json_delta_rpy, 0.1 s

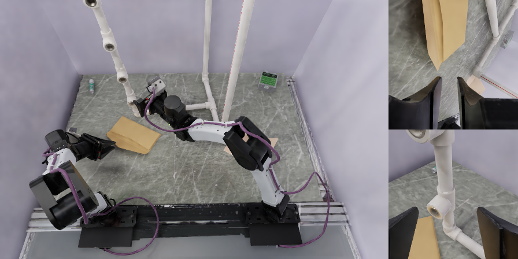R 412 185 223, 70 71 6, 71 -70 2, 72. L 262 320 98, 68 -41 -61, 54 -29 79, 20. Camera -183 12 944, 52 -3 -85, -2 -100 2

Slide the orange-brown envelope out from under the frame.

{"right": {"position": {"x": -0.3, "y": -0.3, "z": 0.3}, "grip": 0.85}, "left": {"grip": 0.25}}
